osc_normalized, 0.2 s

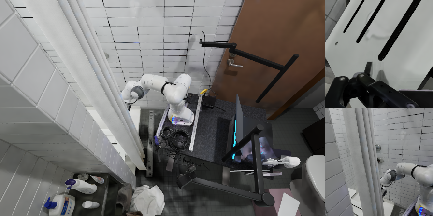R 547 155 -328, 0 85 -52, 65 -40 -64, 85. Camera -79 699 1120, 16 -55 -82, -96 -27 0

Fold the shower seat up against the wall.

[0.000, 0.000, 0.000, 0.000, 0.000, 0.000, -1.00]
